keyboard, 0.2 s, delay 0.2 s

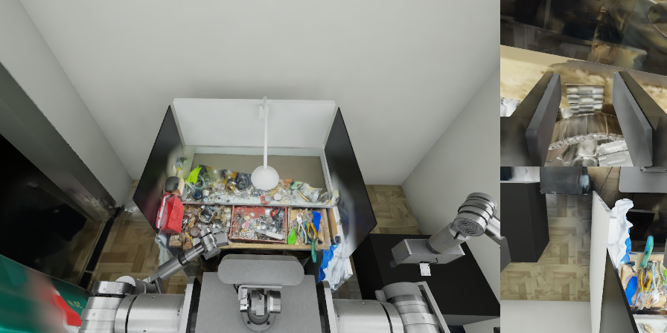R 512 832 266, 0 100 2, -100 0 1, 80. L -185 1219 480, 0 98 21, -99 3 -17, 26. Camera 1143, 0 77 64, 100 0 0

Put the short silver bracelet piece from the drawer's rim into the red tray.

R> x1 L> x1
